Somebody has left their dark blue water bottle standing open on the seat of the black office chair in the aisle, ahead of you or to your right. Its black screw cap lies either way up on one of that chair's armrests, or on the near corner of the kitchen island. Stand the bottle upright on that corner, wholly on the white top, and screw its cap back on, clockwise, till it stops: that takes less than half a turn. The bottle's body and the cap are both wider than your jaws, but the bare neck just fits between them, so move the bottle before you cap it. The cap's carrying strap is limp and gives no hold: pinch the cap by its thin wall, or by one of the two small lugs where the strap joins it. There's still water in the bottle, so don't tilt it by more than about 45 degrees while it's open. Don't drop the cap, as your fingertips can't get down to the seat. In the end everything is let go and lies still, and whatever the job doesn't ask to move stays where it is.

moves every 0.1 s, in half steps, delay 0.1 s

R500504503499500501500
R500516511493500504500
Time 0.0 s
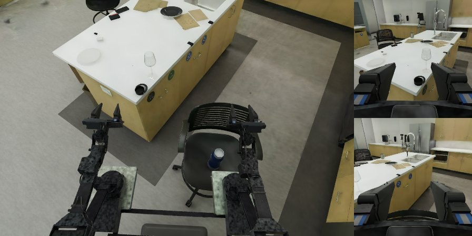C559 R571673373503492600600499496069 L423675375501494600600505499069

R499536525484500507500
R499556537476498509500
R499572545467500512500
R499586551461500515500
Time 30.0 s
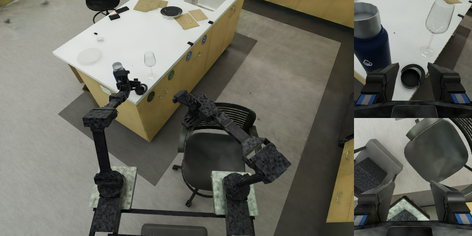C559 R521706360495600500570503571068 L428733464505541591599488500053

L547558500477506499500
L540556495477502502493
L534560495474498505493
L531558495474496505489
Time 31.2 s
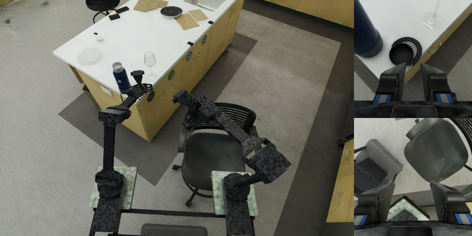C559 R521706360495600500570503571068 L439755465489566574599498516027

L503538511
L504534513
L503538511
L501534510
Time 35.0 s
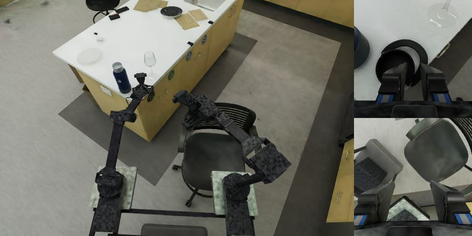C559 R521706360495600500570503571068 L437775478487567573599501517017

L499496501501500499491
hold
hold
hold
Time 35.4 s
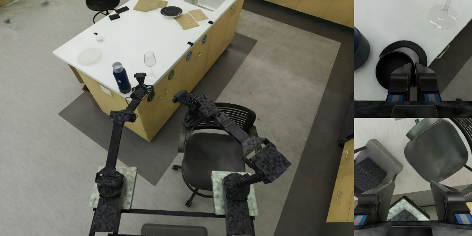C559 R521706360495600500570503571068 L437774479487567573599500517006

L500490500
L500482497
L500462500
L499446501
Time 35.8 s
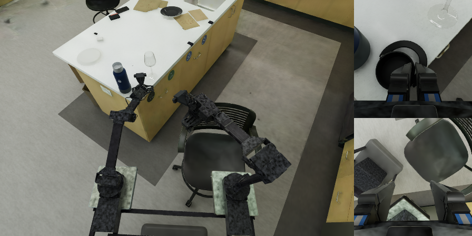C559 R521706360495600500570503571068 L437774478487567573599500517006

L500422506
L501410507
L504428507
L501454507
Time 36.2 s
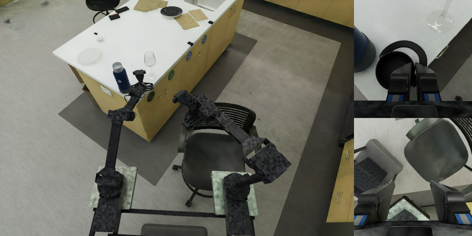C559 R521706360495600500570503571068 L437766478487568572599501517006

L504472504
L501476504
L501474504
L500474506
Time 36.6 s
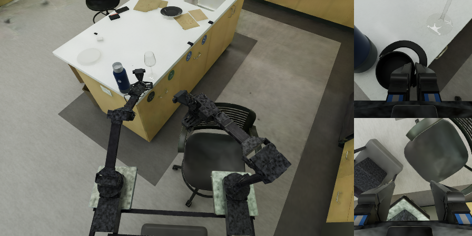C559 R521706360495600500570503571068 L437765478487568572599500517006

L503478506
L501486504
L500490503
L500494503
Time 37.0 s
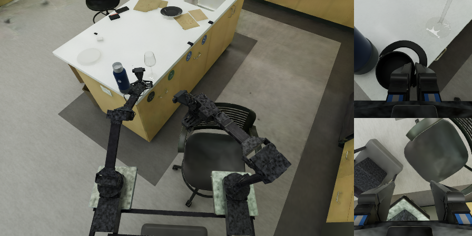C559 R521706360495600500570503571068 L437762478487567573599500517006

L501496501
hold
L500496503
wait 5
L506496494500504500496
L510490488500508500496
L518484472500516500496
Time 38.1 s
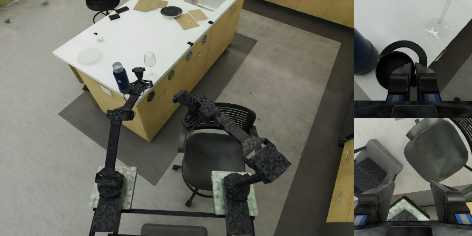C559 R521706360495600500570503571068 L437761478488567574599500516006

L524484461497522500496
L533478447501528499496
L537474437503530497496
L530482444503524497496
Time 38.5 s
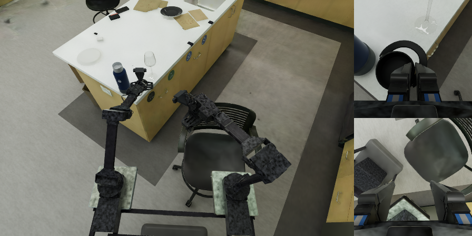C559 R521706360495600500570503571068 L442756472499566575600501501006

R498498507500502503460 L530484441507522499496
R495498513500506503460 L534486434508522500496
R493496515501506504471 L537486434510524502496
R489492527501512507490 L539486433513522505496
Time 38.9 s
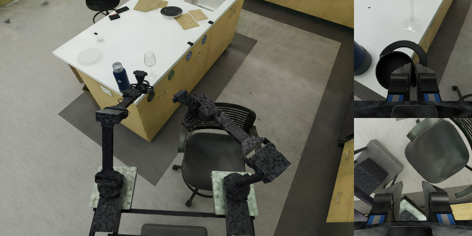C559 R520706361494600500570504571033 L446750463509561579599502487006

R485490536501516510500 L543492432513522505496
R489492529501512507500 L534500446510510502496
R492492527503512506500 L533502447507506499496
R482490539501518510500 L531500434511508503496
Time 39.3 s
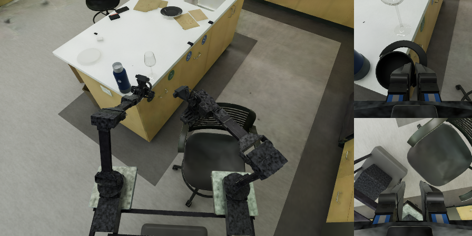C559 R518706365490600501575507566027 L451744455517553583596509475006

R475486555502524514500 L535494423518512510496
R476486559504524516500 L534496426517512512496
R471486563502526517500 L535500423517510515496
R464484570502528520500 L529500417518508519496
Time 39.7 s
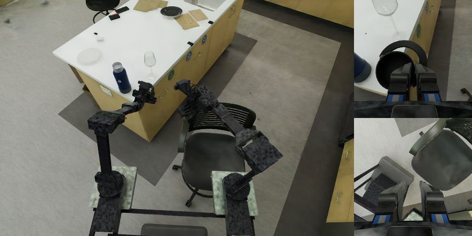C559 R514704374483599503582512555027 L456739445519544588594519470006

R470484559502524517500 L523508428514506517496
R465486558501522518500 L523510428512506519496
R456486564501524521500 L519512424514504523496
R460488557502522520500 L517516434511502520496
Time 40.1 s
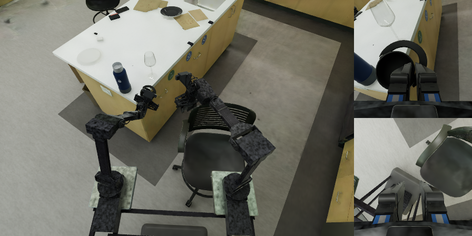C559 R508703384474596506588522543027 L459734434518534592589535470006

R455490554499522520500 L517518434509502521496
R446490557498522524500 L513520430511502526496
R449492551498520521500 L510520435509502524496
R444496545497520520500 L512520437506502524496
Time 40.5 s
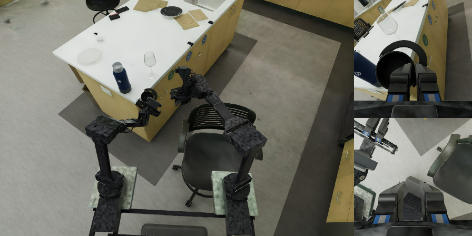C559 R500703393463593508590533530027 L462731425515525596582550473006

R437496544495520521500 L509522437506500527496
R435496539494518522500 L509524439506500527496
R427500531494514522500 L507526446504500524496
R419502525492514521500 L503528451501500521496
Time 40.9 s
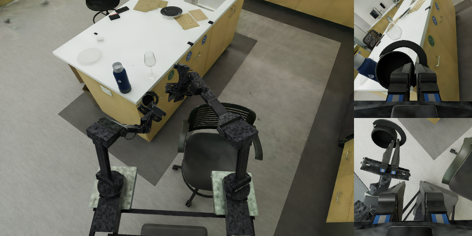C559 R490705401454588509588544516027 L464729417512519597573564478006

R415502518492512521500 L501528455501500518496
R412502512491510520500 L501530460500500517496
R415502509491508520500 L502530468497500514496
R422502508491508520500 L501532472497500511496
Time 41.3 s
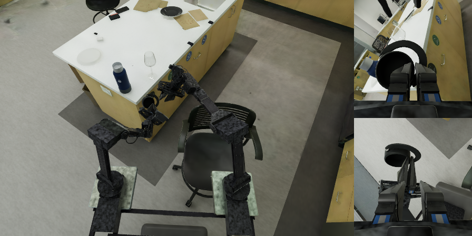C559 R477709405446584507584554504027 L465728412510515598567572482006

R442496503495506515500 L499534476494500508496
R450492500497504511500 L498536480493500507496
R458488502498504510500 L496536482491500505496
R458488499498502510500 L498538483491500505496
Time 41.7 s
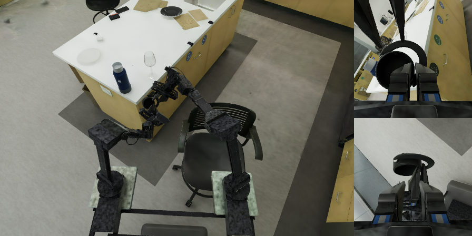C559 R468712406440580505580560497027 L465727411510514599566574483006

R462486498498502510500 L498536483493502504496
R468486498500500508500 L498536483493502504496
R476482498501500507500 L497534489493500504496
R479480498503500506500 L500524492494500503496
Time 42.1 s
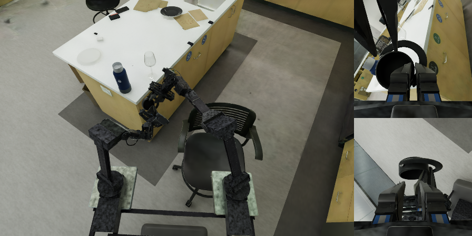C559 R463714406438578503578563493027 L465729409510515598565574482006

R476480498503500506500 L500516494
R475482497501500507500 L497510497
R473482495501500507500 L499508499
R477482497503500506500
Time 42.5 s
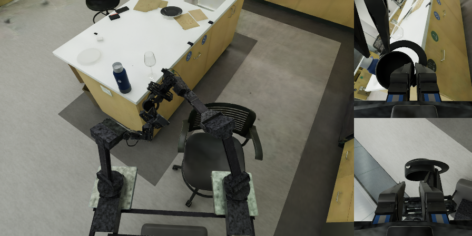C559 R461715407436577503577564491027 L465732409510517598564574481006

R485480495
R489476497
R492476497
R492476497
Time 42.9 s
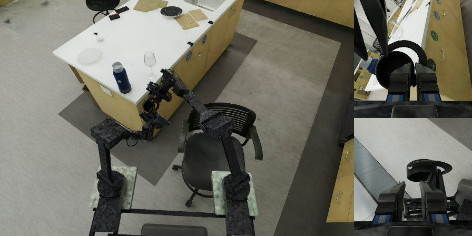C559 R460715407436576503576564491027 L465732408510517598564574481006

R492476497
R493478496
R494482497
R497484497
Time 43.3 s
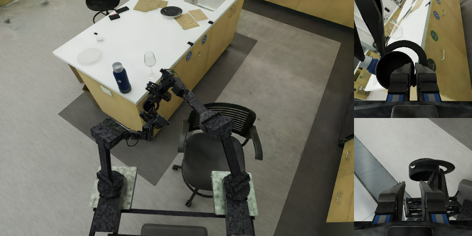C559 R459714406435576503576565492027 L465732408510517598564574481006

R501486501
R501486501
R500488500
R500490500
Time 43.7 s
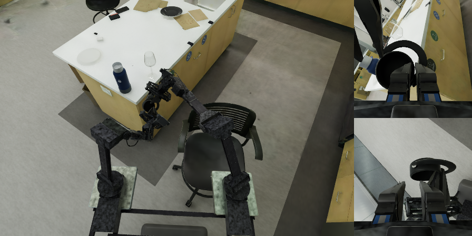C559 R459714406435576503575565492027 L465732408510517598564574481006

R500492500
hold
hold
hold
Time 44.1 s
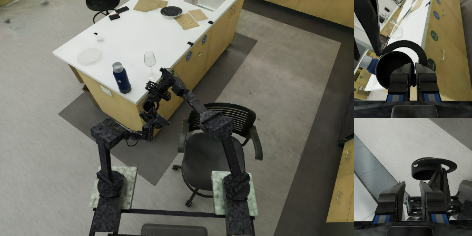C559 R459713406435576504575565492027 L465732408510517598564574481006

R490512496
R479524490497500500500
R482522490
R479532487
R482542492
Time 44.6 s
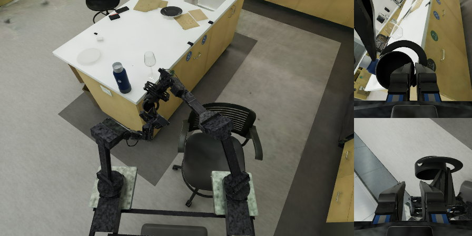C559 R456712405434575504574566493027 L465732408510517598564574481006

R480548491494500497500
R485552495493498496500
R487552501493498496500
R491546505494500497500
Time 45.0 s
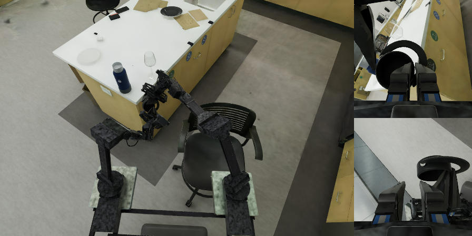C559 R453714404433575504574567493027 L465732408510517598564574481006

R493542507494500497494
R491542508494500497494
R490542510
R494540506496500496500
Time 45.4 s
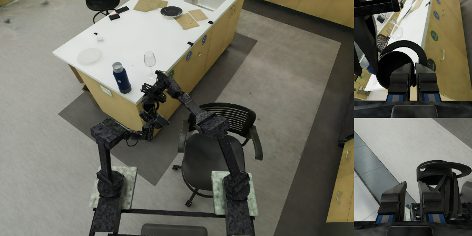C559 R452716406433574504574567493022 L465732409509517598564574481006

R498538504
R501536501496500496479 L506500497
R501538501496500496479 L506498497
R501534504494502497490 L509498497
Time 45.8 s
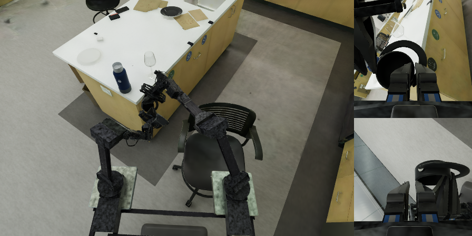C559 R451717406434575503575566493005 L464732409508517598565574482006

R501526501 L511498497
R503522500 L510498499
R501520499 L510496499
R503516497 L510494499
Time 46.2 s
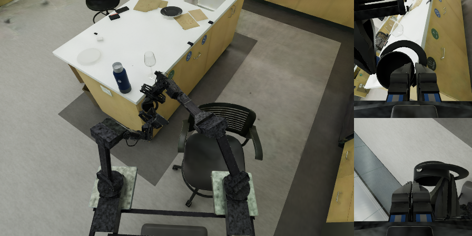C559 R451719407434575503574566492000 L464733409508518598565574481006

R502516496 L507494499
R502514496 L507494499
R502514496 L506494500
R502512496 L506494500
R502514496 L506494500
R500514494 L503494500
R500514494 L503494500
R500514494 L503494500
R500514494
R499514493
R499514493
R499514493
R499514493
R499514493
R499514493
R504500490
R512486489
R516482482500502497514
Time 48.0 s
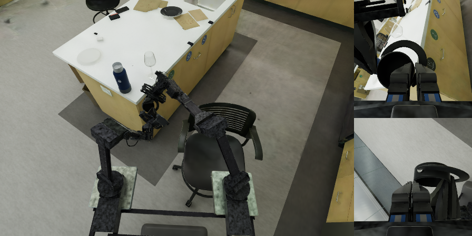C559 R451719407434575503574566491000 L465733408509518598564574480006

R516478474503504497509 L497498503
R508486476511512497508 L490502504
R501494480516518499500 L479504507499494499496
R498484486521522502500 L479514507496494498496
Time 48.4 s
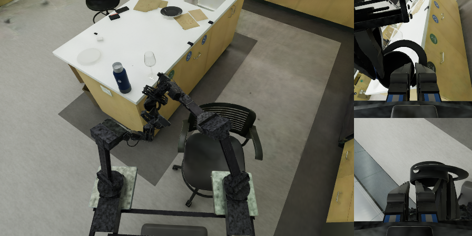C559 R454720405436576509575565488010 L468730408512516598563575480006

R499484484523522501500 L480514505496494498496
R502482482524518502505 L482514504496494498496
R505482476525514503505 L483512505496494498496
R503480480518510505500 L486510505
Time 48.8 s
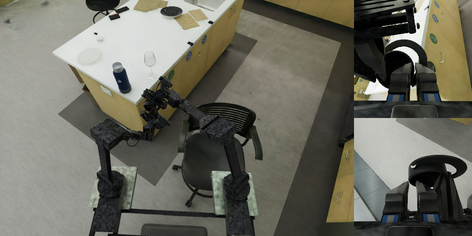C559 R454721404438574527573567486014 L467731408512516598563575480005

R505478487510506502500 L490510501
R504478496506502500500 L497508500
R503472497 L507506496
R502470496506500503500 L507506496
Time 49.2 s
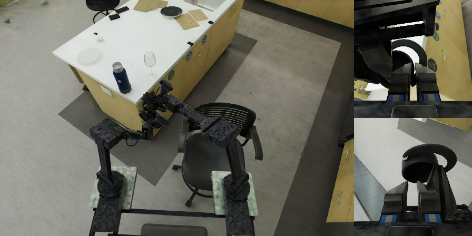C559 R454722402439573532573567487015 L464731409509517598564574481005

R501470499 L509502497
R500476497 L506502497
R500488497 L506500497
R501496499 L504500499
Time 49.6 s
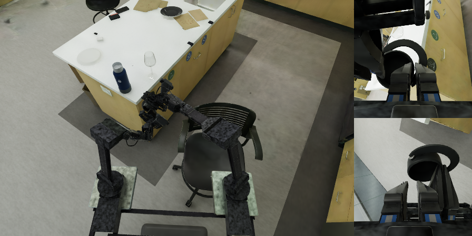C559 R455718402439571534572568488015 L464732409509517598564574481005

hold
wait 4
R494500508499502501500
R491500517499504501500
R489504524
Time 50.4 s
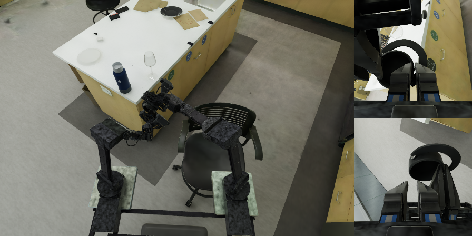C559 R454717402438571534572568487015 L465732408509518598564574481005

R488514525500504500500
R494524520
R494524517
R492524518
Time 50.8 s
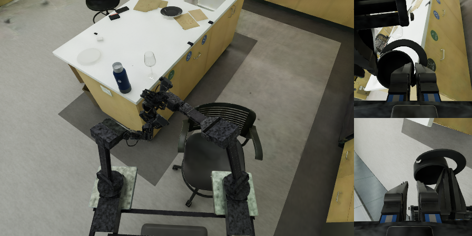C559 R453717404438570535571569487015 L465732408509518598564574480005

R494522517
R494526517
R495526518
R497524517
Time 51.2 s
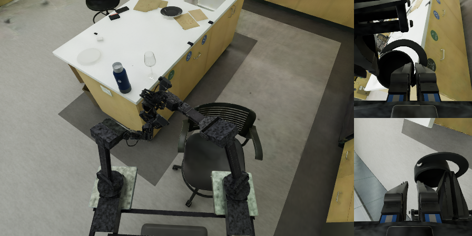C559 R452718405438570535571569487015 L465732408509518598564574480005

R500520514
R501520513
R501516513500502500484
R501518513499502499484
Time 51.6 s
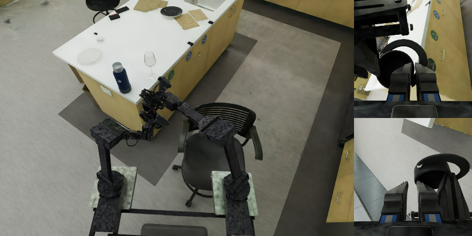C559 R451719406438571535571569487011 L464732409509518598564574481005

R501512510500502500495 L504498499
R501506507 L509498497
R503506506 L509498497
R503506506 L507496499
